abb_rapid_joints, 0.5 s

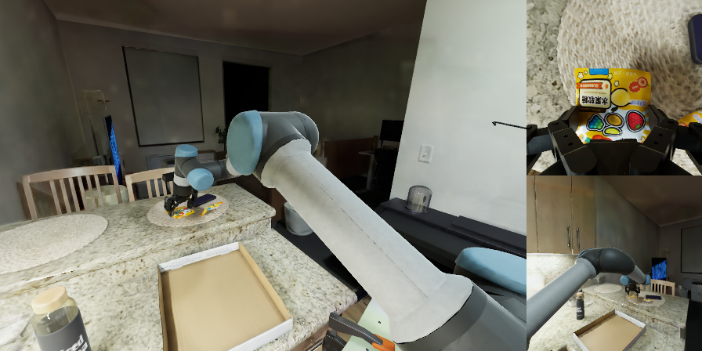R joints -175 -29 52 -132 -86 -11, 891 221 53, 31 9 -95, 28 -96 0, 75. Camera 11 422 466, 77 -56 -29, -59 -81 1
MoveAbsJ [-175.5,-29.0,52.2,-132.0,-86.3,-11.1], vmax, fine, tool0;
g_MoveTo 74.6;

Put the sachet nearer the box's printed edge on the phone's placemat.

MoveAbsJ [-176.1,-20.6,39.4,-126.9,-85.2,-15.2], vmax, fine, tool0;
g_MoveTo 36.0;
